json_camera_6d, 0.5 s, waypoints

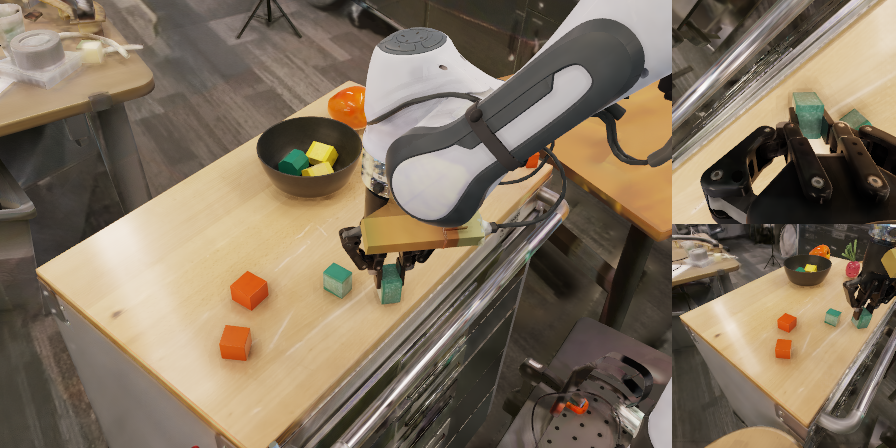R 71 71 906, 0 74 67, -98 11 -13, 27. Camera 686, 0 -75 -66
{"arm": {"position": [0.071, 0.071, 0.906], "rotation": [0.174, 0.659, -0.732, -0.985, 0.114, -0.132], "gripper": 0.027}}

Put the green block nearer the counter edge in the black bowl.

{"arm": {"position": [-0.027, -0.092, 0.971], "rotation": [-0.332, 0.625, -0.706, -0.943, -0.221, 0.248], "gripper": 0.000}}
